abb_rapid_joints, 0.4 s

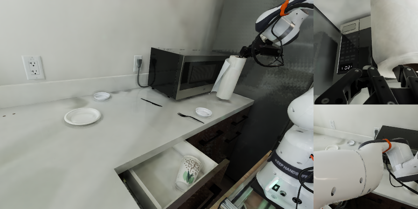R joints -12 -19 -28 -135 20 159 -38, 465 -387 311, 64 -24 -73, 35 94 0, 31. Camera -14 658 396, 70 -57 -42, -59 -80 11
MoveAbsJ [-12.3,-19.2,-28.3,-135.1,19.9,158.5,-38.4], vmax, fine, tool0;
g_MoveTo 30.7;

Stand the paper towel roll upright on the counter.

MoveAbsJ [-9.2,-19.5,-30.4,-138.8,23.1,162.4,-42.7], vmax, fine, tool0;
g_MoveTo 0.1;
